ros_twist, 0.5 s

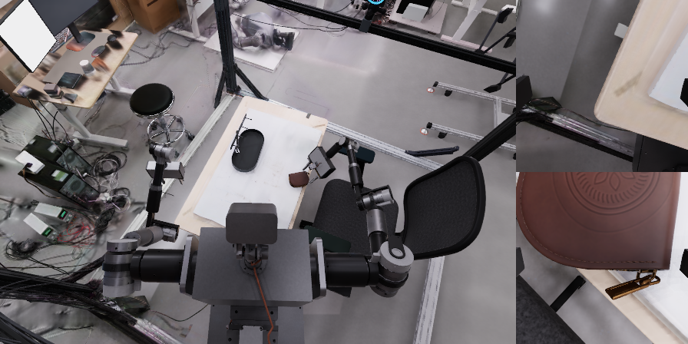R 598 -278 28, -21 48 -85, 92 39 0, 82. L 466 428 174, -2 2 -100, 1 -100 -2, 82. Camera -142 -20 1408, 48 2 -88, 2 -100 -1

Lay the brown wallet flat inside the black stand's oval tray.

right_twist: {linear: {x: -0.014, y: 0.024, z: -0.008}, angular: {x: 0.00, y: 0.00, z: 0.00}}
right_gripper: {position: 0.082}
left_twist: {linear: {x: 0.000, y: 0.000, z: 0.000}, angular: {x: 0.00, y: 0.00, z: 0.00}}
left_gripper: {position: 0.082}
